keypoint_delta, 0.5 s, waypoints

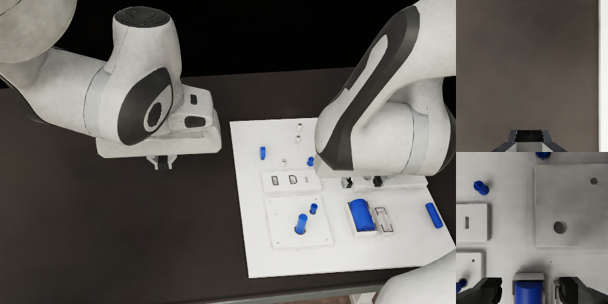R 264 636 507, -1 100 2, 100 1 8, 47. L -100 579 498, 0 100 0, 100 0 8, 0. Camera 708, 2 74 67, 100 -2 0

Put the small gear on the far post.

R503514660499501495508499496 L500500500
